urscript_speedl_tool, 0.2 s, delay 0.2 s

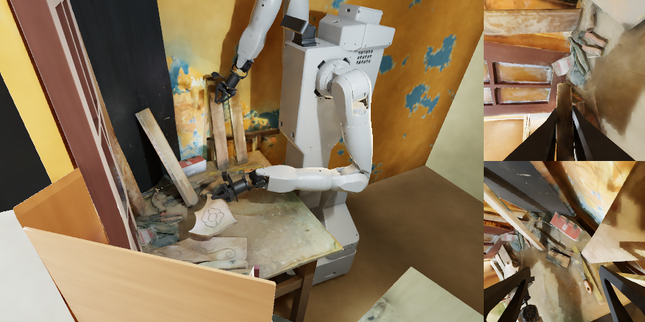R -110 569 1364, -56 80 -20, 26 40 88, 90. L -118 837 940, -90 24 -36, 16 96 23, 18. Camera 981, 0 56 83, 100 0 0

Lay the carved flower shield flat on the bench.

speedl(in_tool([0.000, 0.000, 0.000, 0.00, 0.00, 0.00]), a=5) # right
rq_move(1) # right
speedl(in_tool([0.045, 0.047, -0.122, -0.10, 0.37, 0.03]), a=5) # left
rq_move(255) # left
